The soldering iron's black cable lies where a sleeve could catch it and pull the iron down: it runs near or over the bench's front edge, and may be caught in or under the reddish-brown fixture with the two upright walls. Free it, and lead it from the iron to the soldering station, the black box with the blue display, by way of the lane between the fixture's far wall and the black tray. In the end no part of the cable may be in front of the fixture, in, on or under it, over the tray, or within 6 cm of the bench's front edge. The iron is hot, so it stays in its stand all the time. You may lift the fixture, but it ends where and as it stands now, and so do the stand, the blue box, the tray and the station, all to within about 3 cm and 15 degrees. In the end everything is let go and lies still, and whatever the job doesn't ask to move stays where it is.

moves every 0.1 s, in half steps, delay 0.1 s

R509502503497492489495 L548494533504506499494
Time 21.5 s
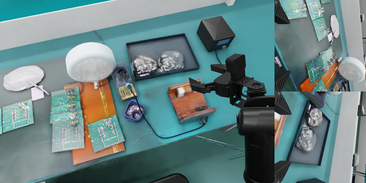C563 R562658356457558569584498554108e594650238 L391661247510559580599499488108e452641150

R518504508493486477495 L596488566509512499493
R525502513492484472491 L619484580511516497488
R523500512492482472492 L615484578512516496491e508492488
R525502513492482472490 L615484578512516496488e494486481
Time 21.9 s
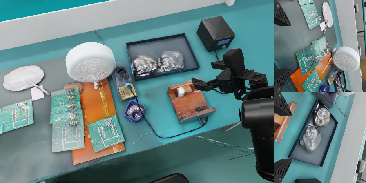C563 R565659357460568562577489562102e604645245 L408658260517553583598499481099e456643151

R525502513492482472493 L618492571507518498492
R524502510492482472490 L623488573509518497488
R525502513492482472493 L625484573512518496491
R525504513492482472490 L628484570512518496488e468498502
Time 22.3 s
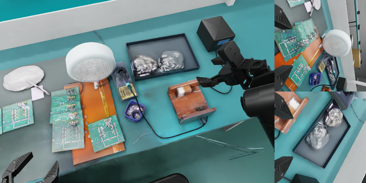C563 R570660359467578553565478573091e616634254 L431656275527547584595500470087e455642151

R526502511492482472493 L630484566511518497491e453496501
R522504509492482474490 L635490551504526499488
R520506509490482478493 L634488549503532499491
R520510504489482482491 L630486547500534500488
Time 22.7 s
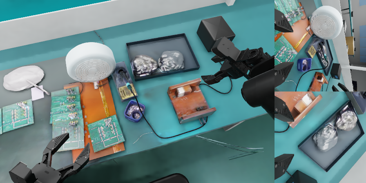C563 R575661361476587544550473582081e624622262 L457653288540542582590500456074e447644155

R520510504489482484493 L629488543499534502492
R518512504488482485491 L635486538499536502488e439526606
R518512504488482485493 L640488534497538501491e451524621
R518512504488482485491 L640490534499538504488
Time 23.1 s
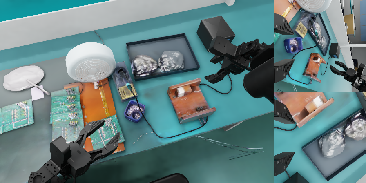C563 R578663361481592533535475590071e627613267 L484651296558543569577500436062e436649174

R518510504488482485494 L639494533499538502491
R520510504489482484491 L631504531499536504490
R519510506489482484494 L627510530498534506493
R517510506488482485491 L623518528495528509500
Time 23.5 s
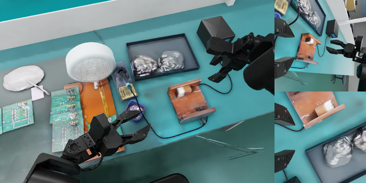C563 R581666361487597522520481596062e627608272 L511651302573546551558500418050e434652200

R517510506490484486493 L617526528494524513500
R517510506490484486491 L618534526493524515500
R516510503488482485493 L615544528492524516500
R509506503494490492500 L611548526492524516500
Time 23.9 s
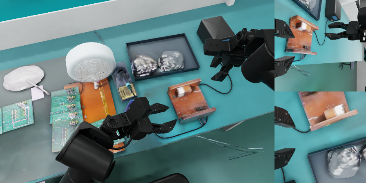C563 R584669361495599512505488599053e626606276 L535657308576554536542500409047e442650223

R503500505 L605548526494522517500
L575544521497512509500
L546540513e518484527
L516530508e500492513
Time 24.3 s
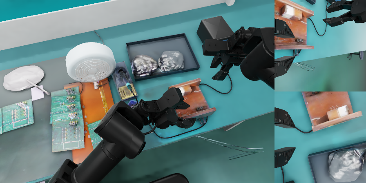C563 R585669362497599510502490599050e625605277 L554666313575561525531500405047e452644238

Re503488503 L503510503
Re503488503
hold
hold
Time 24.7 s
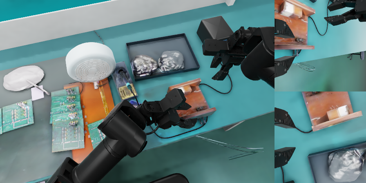C563 R585669362497599510502490599050e625604277 L556668313575561525531500405047e452644239

hold
hold
hold
hold
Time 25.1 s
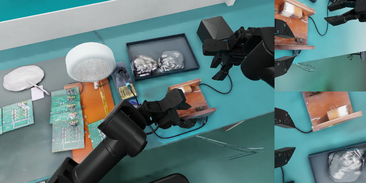C563 R585669362497599510502490599050e625604277 L556668313575561525531500405047e452644239

hold
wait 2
L508518501500502500500
L518538502
L523548501499504502500
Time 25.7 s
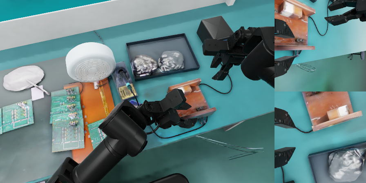C563 R585669362497599510502490599050e625604277 L556670314575561525531501405047e452644239

L526546498e504492512
L519534500e497490514
L508524503
L502514501500502500460
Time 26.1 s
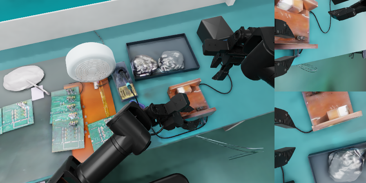C563 R585669362497599510502490599050e625604277 L561678314575562523529501404047e453643240

L503504499498500499460
L501500498498500499464
L501498498500500500483
L503498499500500500487
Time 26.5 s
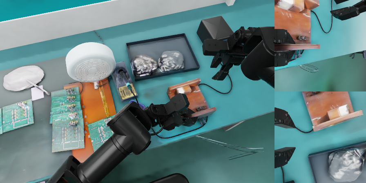C563 R585669362497599510502490599050e625604277 L561680314575562523529500404015e453643240

L503498499500500500487
L503498499500500500486
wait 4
R497506497 L503492499
R495512496 L503488499
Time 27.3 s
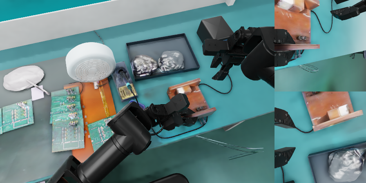C563 R585669362497599511502489599050e625604277 L561679314575562523530500404015e453643241

R496518494 L503472499
R494520494 L503456499e485484520
R492522493 L509446484e482486515
R492524493496500499500 L511448474505502497490
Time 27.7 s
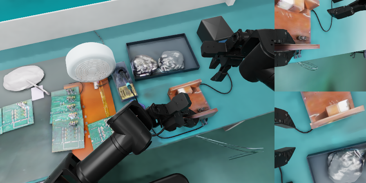C563 R584671361497599511502489599050e625605277 L561676312574563522530499405015e453642241

R490528492492498497500 L521466442
R486530491490498499500 L528478423
R484530492492498499500e482504515 L530486411
R483532494492496497500e482504517 L532484410
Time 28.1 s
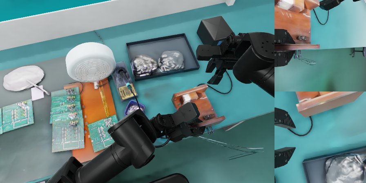C563 R582677360498600506501494600050e622607279 L565671300574563522529499404015e452644238

R485532495491496497500 L525486432
R485532495491498497500 L518488453e497506489
R491518497 L507490485e494498500
R496506499 L503492499
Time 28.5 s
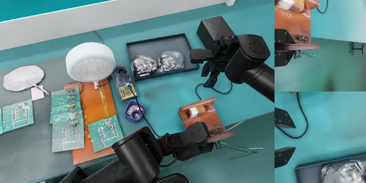C563 R579683359500600500499500600050e618609281 L569670287575563522529499404015e453648233

L502490507
L502490507
L502490507
L503490505
L501490504
L501492504
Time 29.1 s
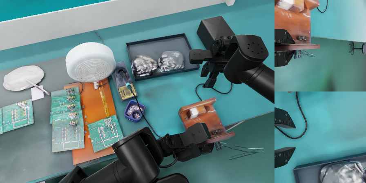C563 R579683358500600500499500600050e618609282 L569670287575563522529499404015e452647233

L501496504
hold
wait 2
R500506500500498500491
R500512500500498500491
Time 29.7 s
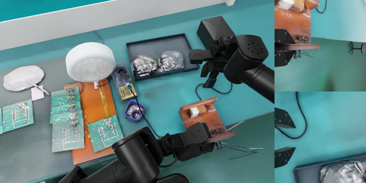C563 R579683359500600500499500600049e618609282 L569669287575562522529500404015e452647233

R500512500500500500494
R501514498498500499489
R501518498500500500490
R501516498500500500493
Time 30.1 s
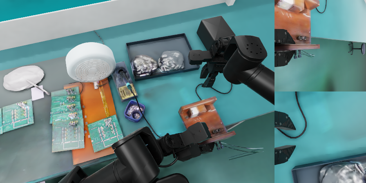C563 R579685359500600500498500600038e617610282 L569669287575562522529500404015e452647233

R499512496
R499510496e503492503
R499510496e503490503
R504504499
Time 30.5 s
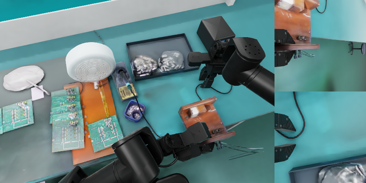C563 R578687359499600500498500600034e617610282 L569669287575562522529500404015e452647233

R502504501
R503506499
R501508498
R501508498
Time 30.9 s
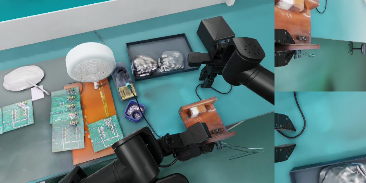C563 R578688359500600500498500600034e617609282 L569669287575562522529500404015e452647233

R501510496
R501510496
R499512496498500499495
R499512496498500499495
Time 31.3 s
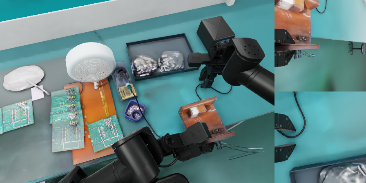C563 R579689359500600500498500600033e617609282 L569669287575562522529500404015e452647233

R501510496500498500495
R501510496
R502510494498500499471
R502508494498500499471
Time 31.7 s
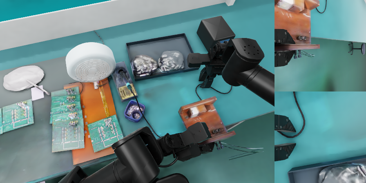C563 R578689359500600500498500600025e617610282 L569669287575562522529500404015e452647233

R500500500500500500480
R500500500
hold
hold
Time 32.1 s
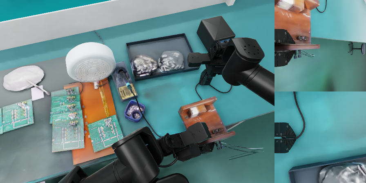C563 R579689360500600501498499600004e617610282 L569669287575562522529500404015e452647233

hold
R504484501502500501497
R507468504
R534452532510504501497
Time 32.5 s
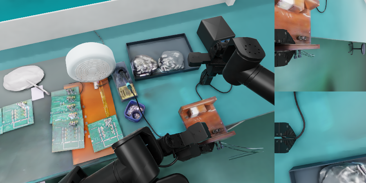C563 R579687360499600501498499600004e617609282 L569669287575562522529500404015e452647233

R558444555518506504497
R572442562520508504497
R573446560520508504497
R565446557520508504497
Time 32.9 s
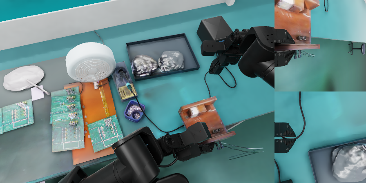C563 R589676370497599512501488599004e622604281 L569669287575562522529500404015e452647233

R561440556518510504497
R551432557520508504497
R543424561522508505497
R535418558522508503497
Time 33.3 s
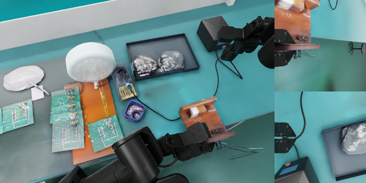C563 R600664382494596526507475596004e625599279 L569669287575562522529500404015e452647233

R527414558523510506497
R517410556523508506497
R514408553522508505497
R511406554522508505497
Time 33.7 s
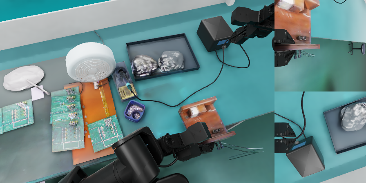C563 R604647393493591541513461591004e625596280 L569669287575562522529500404015e452647233

R511404556523508506497
R511402556523508506497
R510402554523508506497
R504440533516506503497e487502513
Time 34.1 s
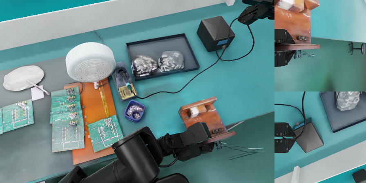C563 R607629404493583555520448583004e624594283 L569669287575562522529500404015e452647233

R503478511506502502497e492508504
hold
R503504499
hold
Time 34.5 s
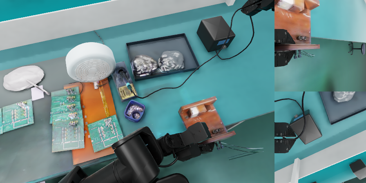C563 R607623407492581559522444580004e622594284 L569669287575562522529500404015e452647233

hold
hold
hold
R481516519501512511497
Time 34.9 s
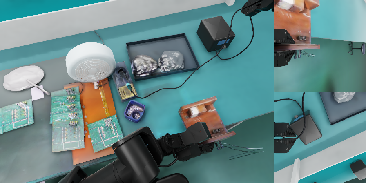C563 R607624407492581558522444580004e621595285 L569669287575562522529500404015e452647233

R459534535499522523497
R441544539497522528497
R447540539499522527497
R449538540499522527497
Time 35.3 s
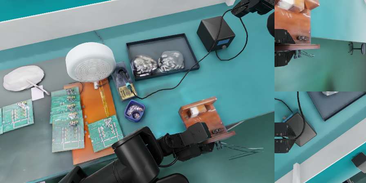C563 R600631413489580559541449576004e613599290 L569669287575562522529500404015e452647233

R448538537499522529497
R445538539498522531497
R444540541498522531497
R465522524498514518497
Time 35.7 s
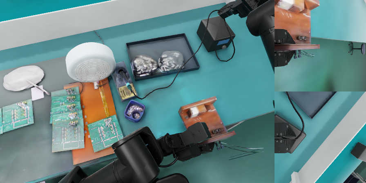C563 R591639421484577561563460567004e602601296 L569669287575562522529500404015e452647233

R485504506498504506497
R499494504
hold
hold
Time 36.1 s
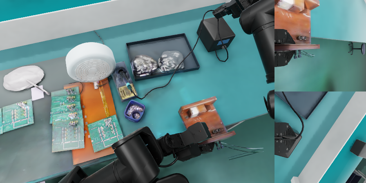C563 R588641423482577561567464565004e597601298 L569669287575562522529500404015e452647233

R496498501
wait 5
L495500515
L490502530
L480512561
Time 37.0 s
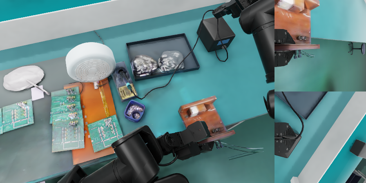C563 R587641423482577561567464565004e597601298 L569669289575562522529500404015e452647234

L474522578
L467532588
L467534586
L473530569e487474534
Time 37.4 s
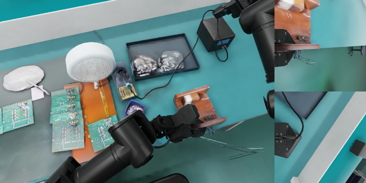C563 R587641423482577561567464565004e597601298 L564673304576561522528500404015e450643240

L480526553e491476528
L488522530
L491522516
L499514504
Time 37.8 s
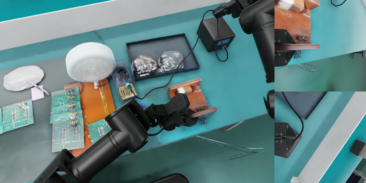C563 R587641423482577561567464565004e597601298 L561678314575562523529500404015e449639244

L500512500
L501508496
L501504496e494492506
L501504496e494492506
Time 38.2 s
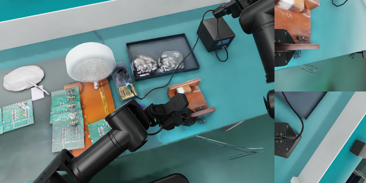C563 R587641423482577561567464565004e597601298 L561679314575562523529500404015e449639244

L497506497
L496506499
L496506499
L496504499
L496504499
L496504499
L498504499
hold
R499498460496506505497 L498506499
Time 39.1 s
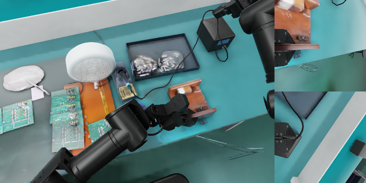C563 R587641423482577561567464565004e598602297 L561679314576562523529500404015e448638245

R497496419495514509497 L498508499
R501498403493516508497 L498506499499500502529
R499502403492516510497 L498506499499500502529
R500502411492516510497 L498506499499500502524
